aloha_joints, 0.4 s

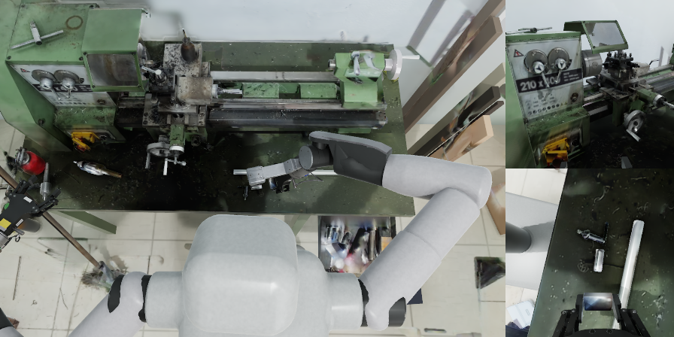R joints 95 45 -118 -112 42 32 35, 336 -55 58, 1 36 -93, 97 21 9, 35. L joints 66 43 -69 -89 -60 0 -72, 258 540 249, 85 -45 -25, -47 -88 0, 70. Camera 16 -3 1133, 32 1 -95, 2 -100 -1
[1.158, 0.755, -1.212, -1.561, -1.043, 0.004, -1.264, 1.00, 1.651, 0.783, -2.055, -1.953, 0.741, 0.567, 0.604, 0.50]

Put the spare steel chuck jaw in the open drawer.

[1.158, 0.755, -1.212, -1.561, -1.043, 0.004, -1.264, 1.00, 1.549, 1.211, -2.017, -2.060, 0.360, 0.162, 0.753, 0.00]
